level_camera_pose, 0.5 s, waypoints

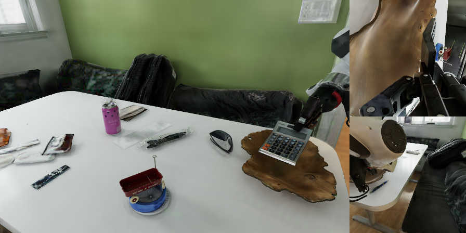R 368 315 559, -73 51 -45, -38 -86 -34, 12. Camera 433, -1 43 90, 100 2 0
R592579390427551455462414466012

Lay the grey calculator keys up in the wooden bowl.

R594580389428552453461414466000
